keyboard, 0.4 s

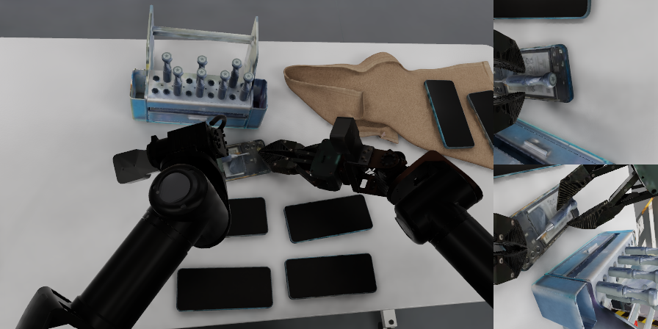R 170 869 402, -78 52 34, 40 0 92, 0. L 75 859 382, 27 90 35, -28 -27 92, 26. Camera 889, 14 91 39, 99 -15 0

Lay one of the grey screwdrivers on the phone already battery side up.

L> a3 r31 s9 k1 q1 l1
